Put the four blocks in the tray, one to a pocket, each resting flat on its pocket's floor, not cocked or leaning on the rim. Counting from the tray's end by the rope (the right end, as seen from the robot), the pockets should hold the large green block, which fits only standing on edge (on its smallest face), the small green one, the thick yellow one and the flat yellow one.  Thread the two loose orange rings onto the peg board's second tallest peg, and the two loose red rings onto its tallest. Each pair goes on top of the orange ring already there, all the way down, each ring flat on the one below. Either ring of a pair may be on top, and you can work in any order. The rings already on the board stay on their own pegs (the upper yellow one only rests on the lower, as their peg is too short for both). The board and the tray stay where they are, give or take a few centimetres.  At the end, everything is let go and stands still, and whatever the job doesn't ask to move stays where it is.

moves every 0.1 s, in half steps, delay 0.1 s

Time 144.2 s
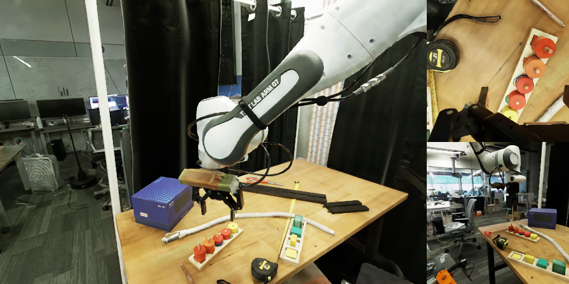C516 R500597383500600500408500538082e588477323

done
